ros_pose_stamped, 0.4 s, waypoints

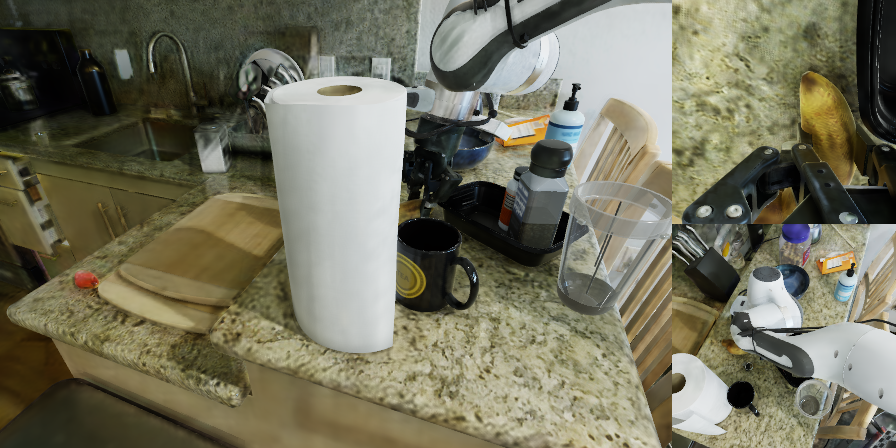R 677 78 22, 4 19 -98, -98 20 0, 34. Camera 270 566 373, 68 -51 -53, -60 -80 -2
pose: {position: {x: 0.6771, y: 0.0785, z: 0.0218}, orientation: {x: -0.631, y: 0.769, z: 0.060, w: 0.076}}
gripper: {position: 0.0335}

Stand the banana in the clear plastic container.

pose: {position: {x: 0.6625, y: 0.0795, z: 0.1772}, orientation: {x: -0.678, y: 0.730, z: -0.065, w: -0.064}}
gripper: {position: 0.0331}
